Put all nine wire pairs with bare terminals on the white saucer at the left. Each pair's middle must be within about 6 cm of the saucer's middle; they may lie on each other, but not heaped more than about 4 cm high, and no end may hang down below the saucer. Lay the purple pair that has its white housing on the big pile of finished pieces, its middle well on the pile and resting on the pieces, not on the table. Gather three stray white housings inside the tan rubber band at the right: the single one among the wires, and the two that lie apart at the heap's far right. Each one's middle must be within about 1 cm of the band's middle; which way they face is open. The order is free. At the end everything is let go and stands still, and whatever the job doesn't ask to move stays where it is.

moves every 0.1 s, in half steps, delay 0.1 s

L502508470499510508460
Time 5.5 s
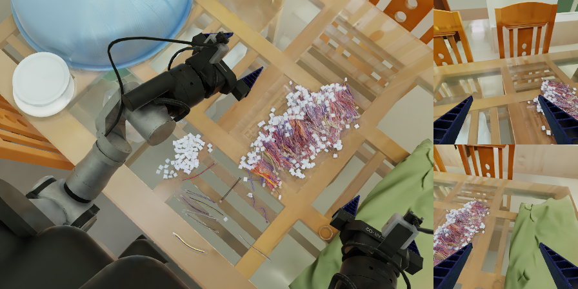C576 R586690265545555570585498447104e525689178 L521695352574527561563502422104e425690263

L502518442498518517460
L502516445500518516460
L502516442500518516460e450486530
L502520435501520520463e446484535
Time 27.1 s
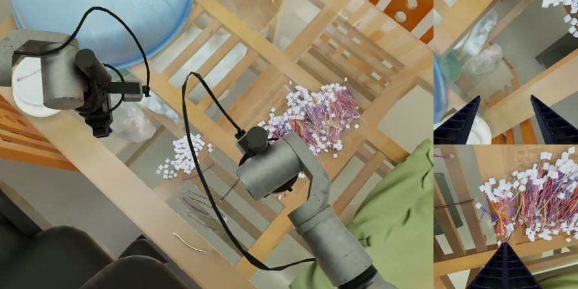C576 R538728286509599512576486563002e557648223 L439724321507600503515502401080e384620303

R510498523505498496498 L557504452498516501500
R510498523 L558506451498514501500
R509498521504498499498 L556504455500514500500
R509498521506498498498 L555504454500516500500
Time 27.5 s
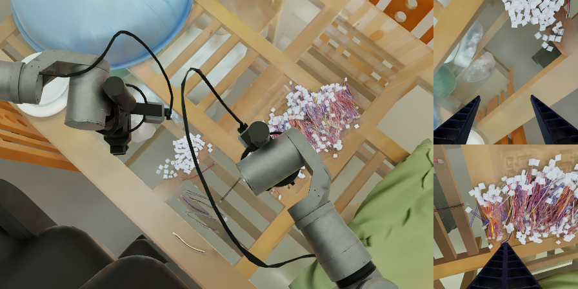C576 R540728290510598515575482563002e556647225 L450725312506600502505502400080e388634305

R512498521505498496498 L555506451500516500500e541570506
R513500523505498496498 L554506452500514500500e547566504
R510500523 L553506450500514500500
R512500521503500498498 L553506450501516502500
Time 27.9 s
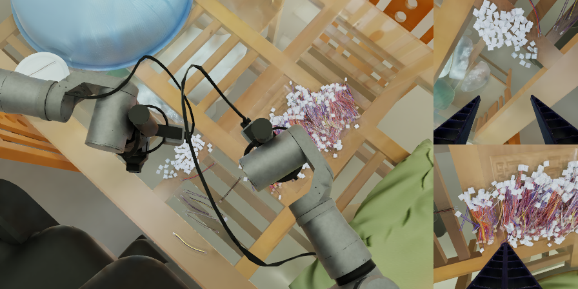C576 R543727294512598518574479564002e556647226 L461727302505600501495502400080e397647307

R510498523505500496498 L553506450498516501500
R509500521505498496498 L551506452498514501500
R509500521505498496498 L548508451501514502500
R510500523 L547510450501514502500e572518510
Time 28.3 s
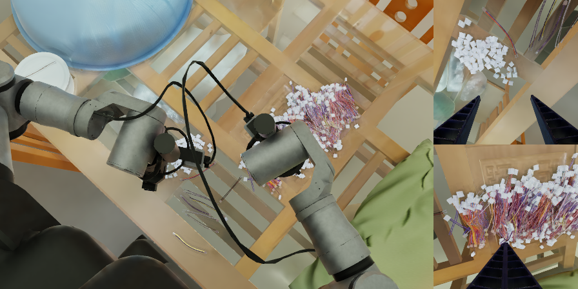C576 R545727299514597521573475563002e554646227 L471728292504600501485501401080e409656307

R510500523504498499498 L547510450500514503500e573510511
R510500523506498498498 L547510450500516503500
R512500521 L544510450501514502500
R511502520503498498498 L541510449501514502500
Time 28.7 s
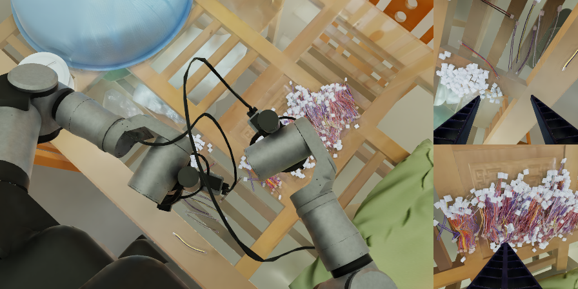C576 R548727303515596524572472563002e553646228 L481731281502600500475501403080e424661308

R510500523505500496498 L540512445498514501500e576498499
R510500523505500496498 L539512446500512500500e575488501
R509502521505498496498 L536512449501514502500
R512502521 L532516441501514502500
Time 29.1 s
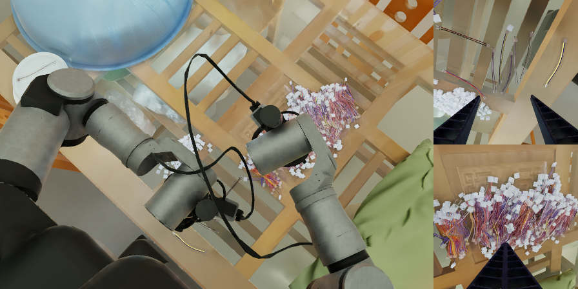C576 R550727307517595527572469563002e551646229 L489733269502600499466500406080e438662306

R509502518503498498498 L526516449501512502500
R506500513 L515510468501508502500e547484498
R509504518503498498498 L506508475e538476506
R513508526506498498498 L500510477503504500500
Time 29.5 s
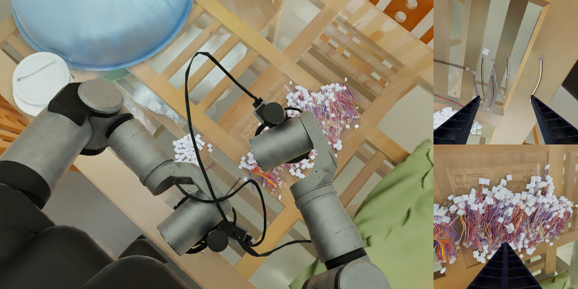C576 R552728310519594529570466563002e550646231 L493735260500600499460500408080e448664302

R513508526505500496498 L496510470
R511506520505500496498 L497508477500504500500
R507504518 L496508482e521484504
R510504513503498498498 L496508485e523478507
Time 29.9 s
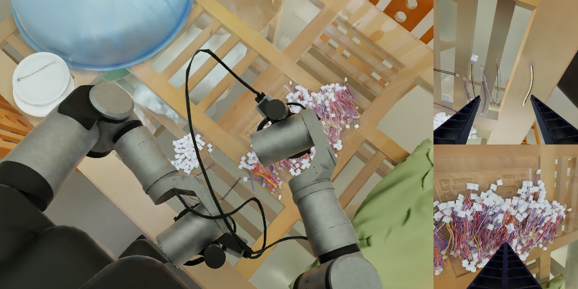C576 R555729315520592533569463562002e547646232 L492737254500600500458500409080e452664301

R504504512 L501504492
R504504512 L498504488500502500500
R504502512502500499498 L501504489
R506502511 L501506489500502500500e517490499
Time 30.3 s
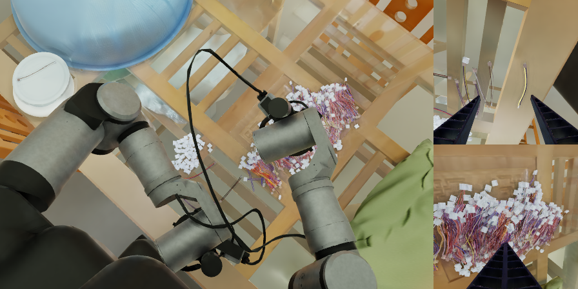C576 R556730317521592534568461562002e545646233 L492738252500600500457500410080e455661301

R502500509 L499504493e517484502
R499500506
R498498504e504492502
Re506492501
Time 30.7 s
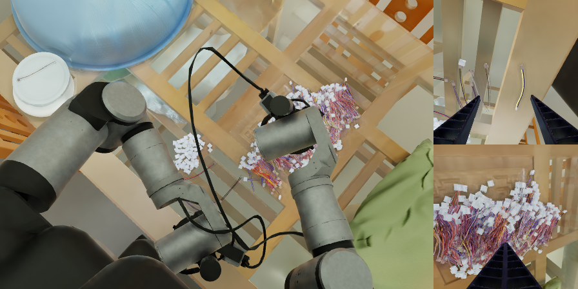C576 R557730318521592534569461561002e544646234 L492739251500600500456500410080e458660301

hold
hold
hold
hold
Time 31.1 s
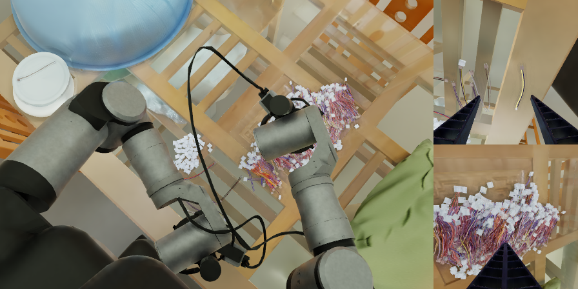C576 R557730319521591535568461561002e544645234 L492739251500600500456500410080e458660301

hold
hold
hold
hold
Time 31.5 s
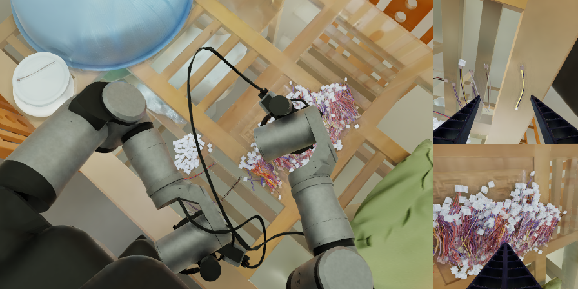C576 R557730318521591534568461562002e544645234 L492739251500600500456500410080e458660301

R498510501502498499499 L499514498
R498522501 L498528497
R498528497 L498530497
R498524497 L498522497
R500520497 L499514498
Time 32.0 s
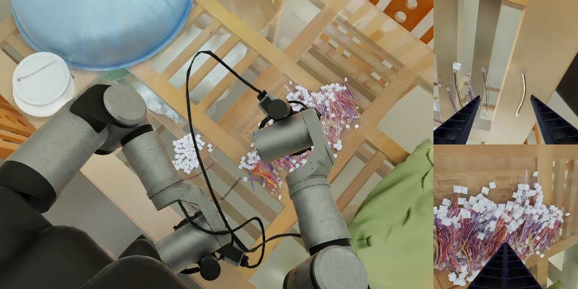C576 R557733319521591536568460562002e543647235 L492743251500600500456500410080e457661300

R499518498 L499510498
R500512497 L500508497
R499510498 L500508497
R499506498500500500521 L499506498500502500460
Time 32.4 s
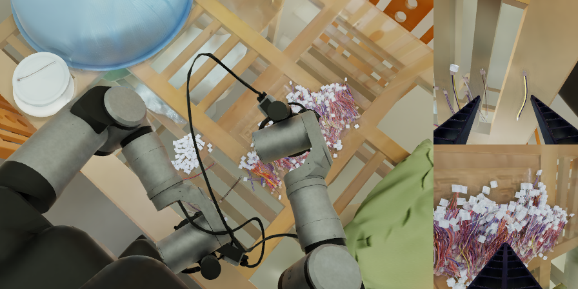C576 R557736319521591535568460562002e541648235 L492745251500600500456500410080e457662300

R498504497500500500521 L499502498500500500460
R499504498500500500514 L498502501500500500460
R502504496 L498502501500500500460
L500500500500500500466
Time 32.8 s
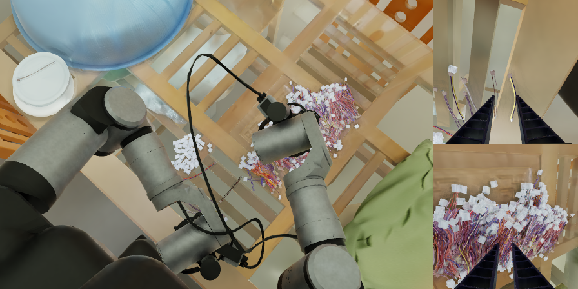C576 R557736319522591536568460562021e541648235 L492745250500600500456500410027e457662300

L499500498500500500483
L499502498498500501489
L499502498498500501489
L499500498500498500489
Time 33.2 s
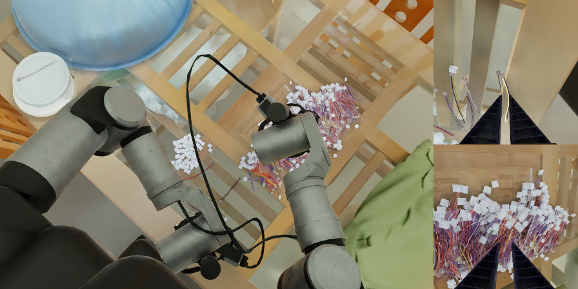C576 R557736318521591536568460562021e542648235 L492745251500600500455500411013e457662300

R500470500 L499466498
R500440500 L499430498
R499450508 L508446501
R493482508 L507482502e511482507
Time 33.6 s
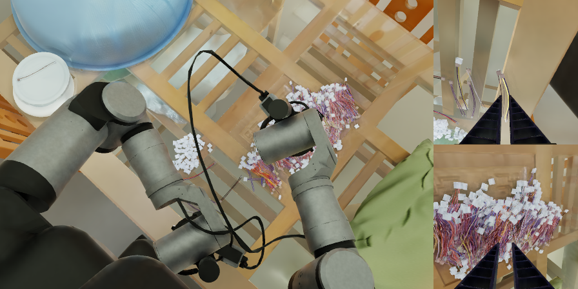C576 R557730318522591535568460561021e545646234 L491738250500600499456499410013e458660301

R496498501 Le508490504
R497498502
hold
hold
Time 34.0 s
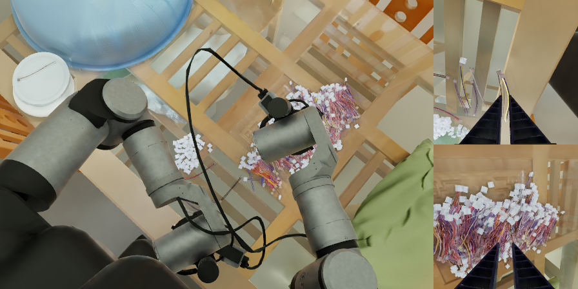C576 R557729318522591535568460562021e546645234 L491736250500600500456500410013e458658302

R497498502
R497498502
R497498502
hold
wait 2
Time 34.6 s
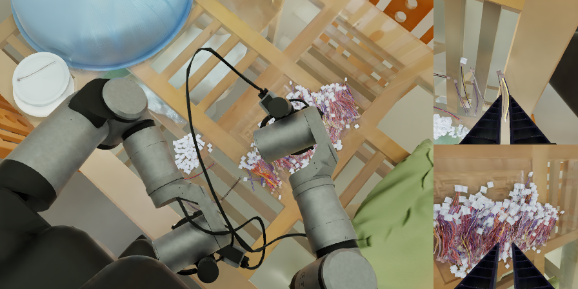C576 R557729318522591535568460562021e546645234 L492736251500600500456500410013e458657303

hold
R492494499500500503500 L504490527500496500490
R483486498499498506500 L505480555500494500490
R486484496 L509480559500492500490
R488490494500498503500 L492484555500490500490
R479494493499498506500 L477486561500488500490
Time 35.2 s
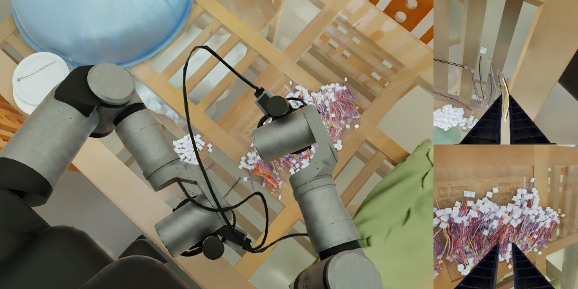C576 R553727318518592536568462563021e547644233 L492733260500600500460500408013e453653308

R484496492499500506500 L470488555500488500490
R483500491498498507500 L466490550500488500490
R480502491498498507500 L461492551498486501490
R481502492 L462492548498486501490
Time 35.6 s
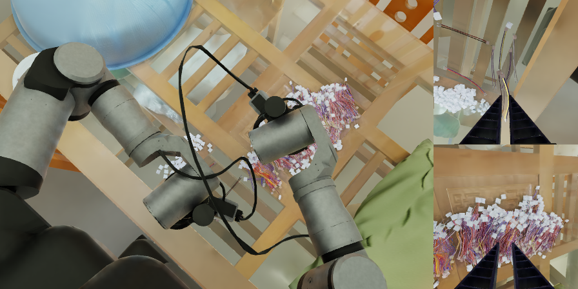C576 R548726317513592536568465564021e548644233 L486731272500600500468500405013e442648314

R480502491499500506500 L459494548499488498490
R480504491498498507500 L455494549499488498490
R483504491498498507500 L455494546500486500490
R481504492498498507500 L456494545500486500490
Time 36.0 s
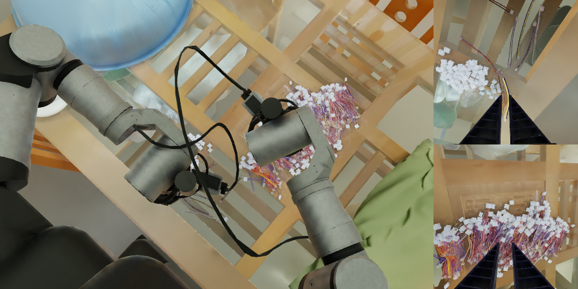C576 R543726317509593536569469565021e549644232 L477729283500600500478500403013e428641317

R480504491498498507500 L453496547498486501490
R483504491 L454496545498486501490
R481504489499498506500 L454496545500486500490
R480506491498498507500e508494497 L449498545500486500490
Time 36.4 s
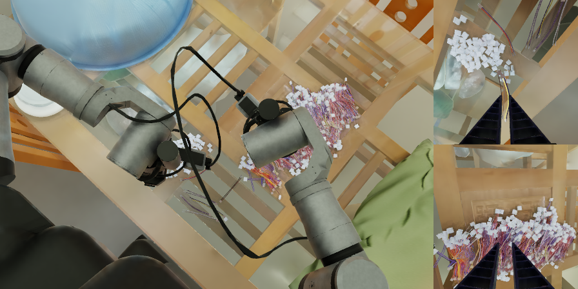C576 R538726315504594535569472567021e549645232 L468728293500600500487500401013e416634318

R483506491498500507500e504494499 L452498543500486500490
R485502494500498503500 L452498543500486500490
R481504492499498506500 L448498547500486500490
R481506492499498506500 L449498545500486503490
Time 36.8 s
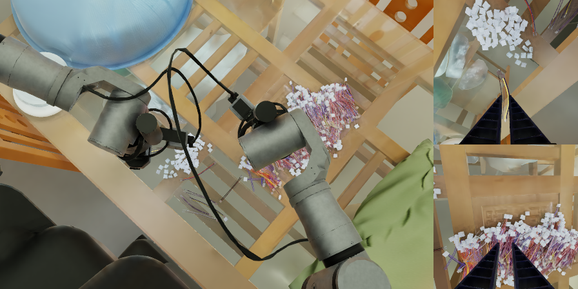C576 R533726314499594535569475568021e550644231 L458727302501600500497500400013e405627315

R482506494499498506500 L449498545500486503490e458476482
R479506493498498507500 L449498548500486500490e458472480
R481506492498500507500 L448500544500484500490
R478506492499500506500 L448500544500484500490
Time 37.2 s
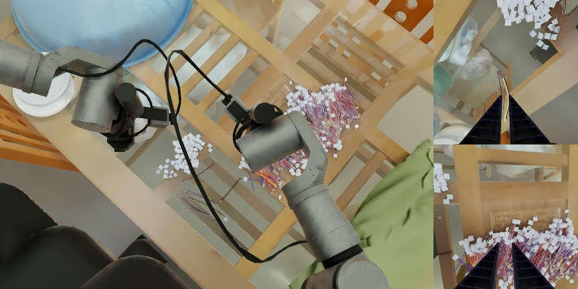C576 R529727313494594534569479570021e550645231 L448726312500600500506500400013e397620312

R475508492499498506500 L444500545500486500490
R479508493499498506500 L445500544501486502490
R477508493498498507500 L444500542500484503490
R474508493499498508500 L442500543500484503490
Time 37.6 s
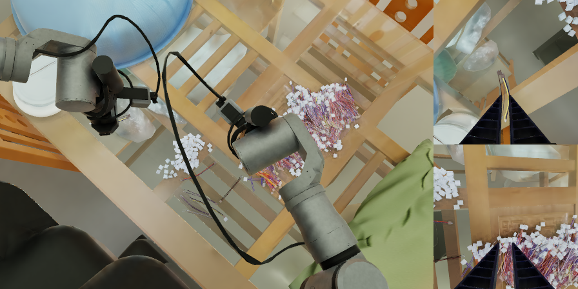C576 R524728312490594534568482571021e549646231 L438725320501600500516499401013e392614309

R479508493498498507500 L442502543501486502490
R481508492498498507500e503498500 L443502540500486500490
R478508492499498506500 L438502544498484501490
R485506494500498503500 L441500542500484503490
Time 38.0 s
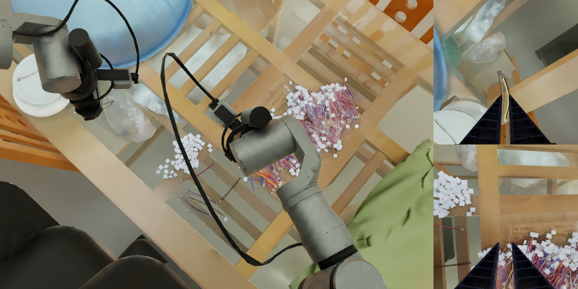C576 R519729311484593533568486572021e549647231 L428725329501600499526499403013e389610306

R482508494499498506500 L441500542501486502490
R478510492498498507500 L438502541501486502490
R478510492498498507500 L440502540501484502490
R478508495499498506500 L441502539501484502490
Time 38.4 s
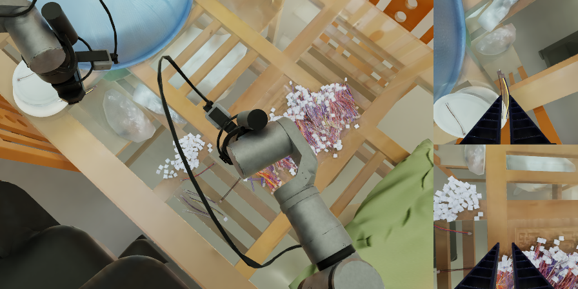C576 R514730310480593532567489574021e549648230 L417725337501600500535499406013e388608305

R479510493499500506500 L436502541500484503490
R478510492499498506500 L436502538500486503490
R478510492498498507500 L436504535500486503490
R477510493498498507500 L437506533498486501490
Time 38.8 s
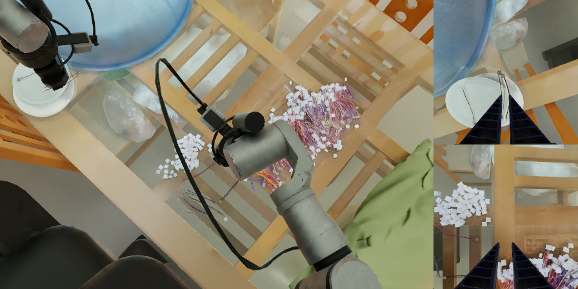C576 R510731309476592532566492575021e548649230 L406725345501600500544500410013e387608304

R481512495499500506500 L441504529498486501490
R489510496 L460504517501490502490
R485516494498498504500e497500502 L466506509501494502490
R478522492498498507500e494502502 L467506506498494501490
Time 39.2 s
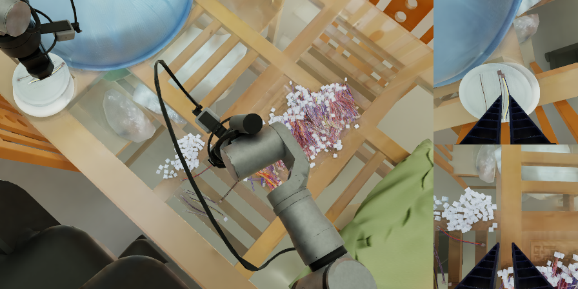C576 R506733309472591531565495575021e547651230 L397725351501600500551500414013e387610305

R484522492498498504500 L465506507498494501490
R488518494500498503500 L473506504
R488516494498500504500 L476506501500496503490
R491516495 L480504498
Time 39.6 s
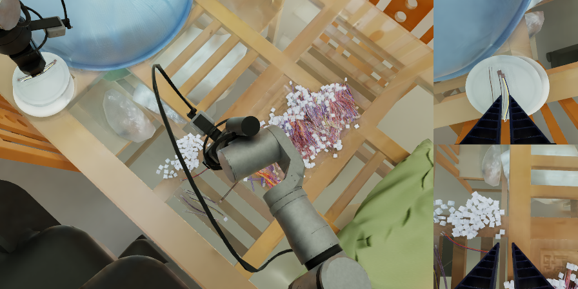C576 R502736308468590530564497577021e546651231 L391726353501600500554500416013e387612305

R492514496500500503500 L483504498498496501490
R493512495 L483504501
R495514494498500501500 L483506501
R492512493497498502500 L482506499498498501490
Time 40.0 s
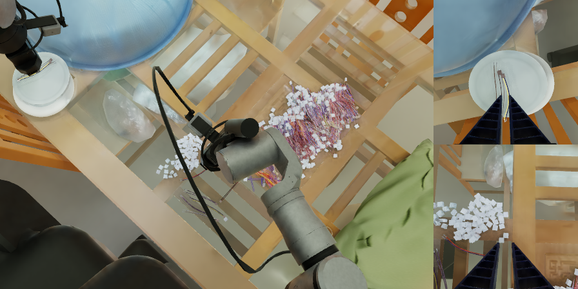C576 R500737308466589530564498577021e544653230 L389726353500600500555500417013e387612305

R496510495 L488504497
R502506496 L492502496
R502504496e506492501 L496502495
R502504496e506492501 L496502495
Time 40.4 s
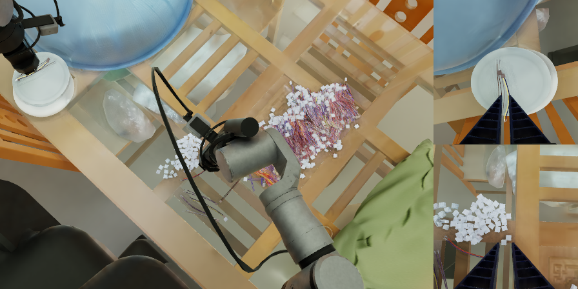C576 R498738307465589529563500578021e544653231 L387726354500600500556500417013e387613305

R508502501 L496502495
R507502499 L496502495
R503502498 L498502497
hold
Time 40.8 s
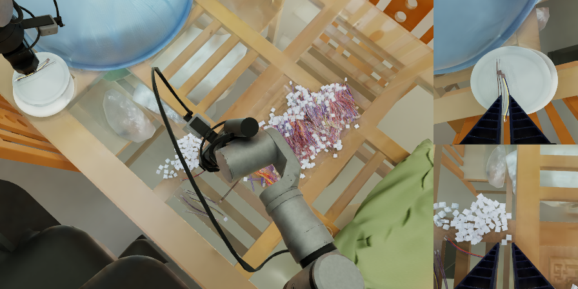C576 R499738307465589529563500578021e544652231 L387727353500600500556500417013e387613305

hold
hold
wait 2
R500514497 L504512499
R499530493 L509524498
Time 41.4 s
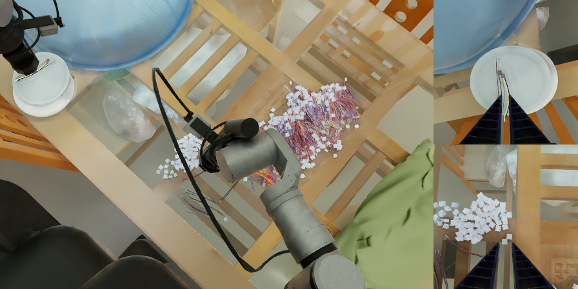C576 R499739307465589529563500577021e544653231 L387727353500600500556500417013e387613305

R498534491 L507524499
R496526495 L502516503
R497516500 L498510504
R498512497 L500508503
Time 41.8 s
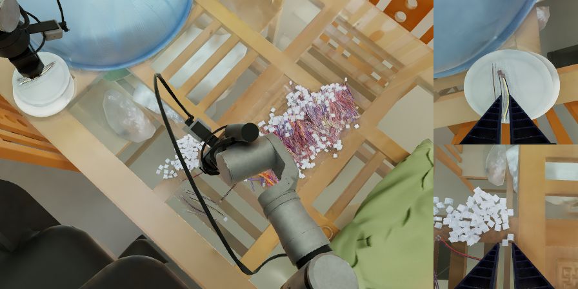C576 R499744306465589529563500577021e542655230 L388731353500600499556499417013e388616306

R498506497500500500479 L500504503502500499514
R498504497500500500479 L501502502502500499514
R497504500500500500491 L500500503500498500511
R499504498500500500493
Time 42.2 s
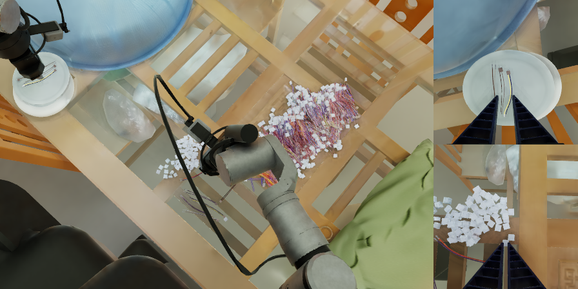C576 R499745306465589529563499577008e542655230 L388732352500600499556499417024e388617306

R499502498500500500493
R499502498500500500493 L504498502
L504498502
R500468497 L501468504
